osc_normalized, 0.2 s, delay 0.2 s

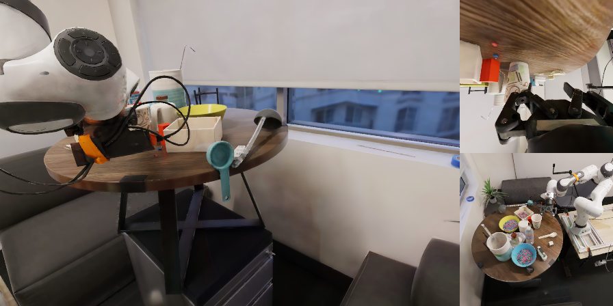R 363 0 75, 35 81 -47, -92 39 0, 81. Camera 95 -598 223, 73 57 -37, 60 -80 -6

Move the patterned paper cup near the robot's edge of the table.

[0.094, -0.140, 0.043, 0.000, 0.000, 0.000, -1.00]
